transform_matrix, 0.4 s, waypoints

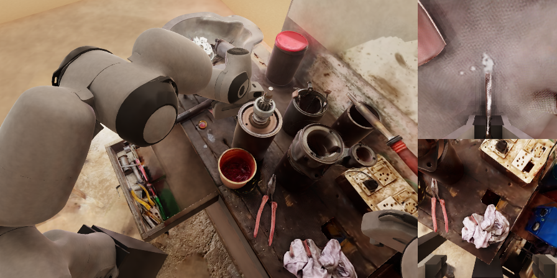R 328 -306 314, -2 0 -100, 1 -100 0, 78. L 652 128 16, -16 -21 -96, 68 -73 5, 4. Camera 149 3 770, 43 22 -88, 47 -88 1
right matrix: 1.000 0.007 -0.020 0.328 0.007 -1.000 0.001 -0.306 -0.020 -0.001 -1.000 0.314; gripper: 0.078
left matrix: 0.714 0.682 -0.159 0.652 0.650 -0.730 -0.211 0.128 -0.260 0.047 -0.964 0.016; gripper: 0.004

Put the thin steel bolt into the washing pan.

left matrix: 0.714 0.681 -0.164 0.658 0.649 -0.731 -0.209 0.133 -0.263 0.043 -0.964 0.076; gripper: 0.000
